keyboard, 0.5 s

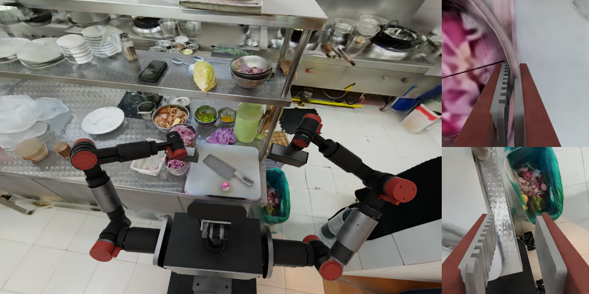R 295 695 463, 11 93 35, 95 1 -32, 23. L -153 810 531, 4 97 25, 99 0 -15, 3. Camera 920, 3 79 62, 100 -3 0

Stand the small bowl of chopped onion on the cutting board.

R> x1 L> d59 r53 s29 x3
